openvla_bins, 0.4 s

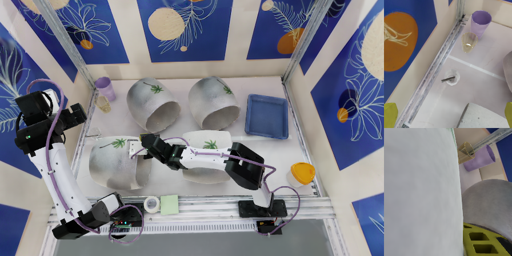R -217 50 912, -66 -29 70, 14 -95 -27, 11. L -445 -38 734, -32 -23 92, 89 -40 21, 93. Camera 988, -2 -50 -86

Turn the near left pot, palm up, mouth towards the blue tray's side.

126 127 127 129 126 124 1 128 128 128 128 128 128 255
